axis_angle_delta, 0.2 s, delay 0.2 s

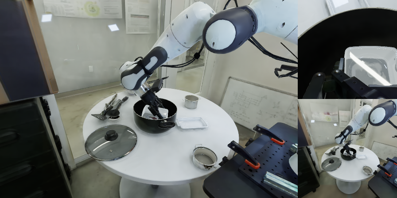R 578 102 66, -49 -44 -75, -67 74 0, 80. Camera 45 569 520, 73 -51 -45, -56 -83 2

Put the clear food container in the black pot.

position: 0.1 0.2 -0.6; rotation: 0.60 0.25 -0.76 1.1; gripper: 3.9
